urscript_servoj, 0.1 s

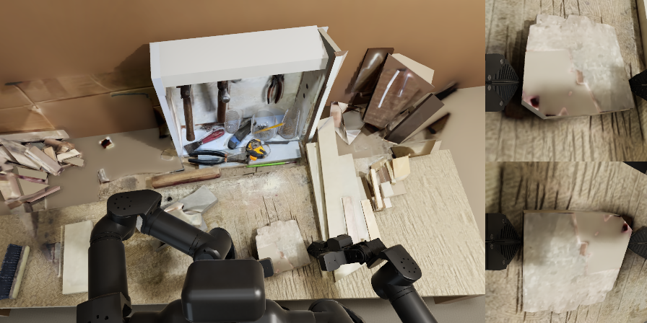R joints 56 -54 -34 -130 11 -7 63, 277 -291 23, 22 44 -87, 91 22 34, 0. L joints -82 17 -108 -129 114 47 71, 232 -85 22, 40 -29 -87, -91 -21 -34, 0. Camera -30 -35 1223, 48 -2 -88, -2 -100 1
servoj([0.9812, -0.9424, -0.5924, -2.2772, 0.1956, -0.1233, 1.0914]) # right
rq_move(255) # right
servoj([-1.4367, 0.2925, -1.8783, -2.2522, 1.9920, 0.8236, 1.2397]) # left
rq_move(255) # left

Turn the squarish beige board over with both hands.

servoj([0.9756, -0.9476, -0.5791, -2.2725, 0.2018, -0.1214, 1.0814]) # right
servoj([-1.4284, 0.2902, -1.8832, -2.2444, 1.9806, 0.8224, 1.2325]) # left
